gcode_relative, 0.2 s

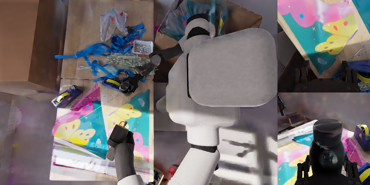R 309 -71 241, 73 67 -15, 67 -74 0, 67. L 305 187 288, 0 0 -100, 91 -42 0, 72. Camera 226 105 1126, 0 -17 -99, -100 -2 0

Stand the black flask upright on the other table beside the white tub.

T1 G91 G1 X1.9 Y-28.5 Z2.4 A-0.3 B0.1 C-5.6 S26.4
T2 G91 G1 X0.0 Y0.0 Z0.0 A0.0 B0.0 C0.0 S72.4
